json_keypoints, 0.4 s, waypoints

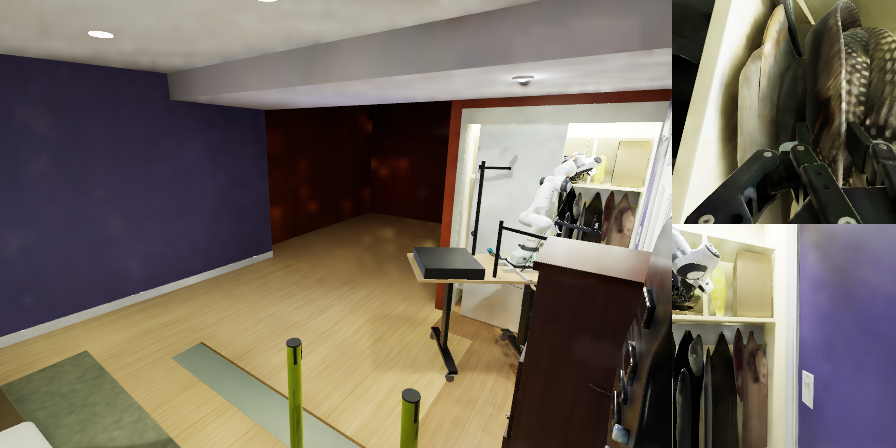R 548 -552 692, 90 -4 -44, 44 -8 89, 33. Camera -2634 1396 1067, 96 5 -26, 5 -100 0
{"arm": {"points": [440.9, -547.4, 745.2, 536.7, -549.7, 668.2, 560.0, -554.1, 715.8]}}

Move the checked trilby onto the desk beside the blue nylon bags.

{"arm": {"points": [450.6, -547.2, 741.7, 546.7, -549.4, 665.0, 569.8, -554.7, 712.6]}}
